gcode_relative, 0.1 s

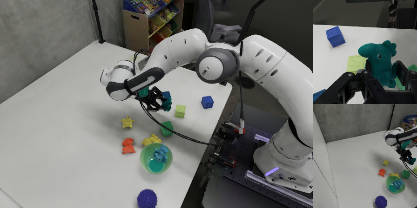R 526 -72 152, -77 -36 -53, -28 93 -22, 43. Camera 257 523 892, 32 -58 -75, -88 -47 0

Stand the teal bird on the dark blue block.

G91 G1 X4.6 Y-12.1 Z-0.4 A0.3 B1.6 C3.6 S3.3
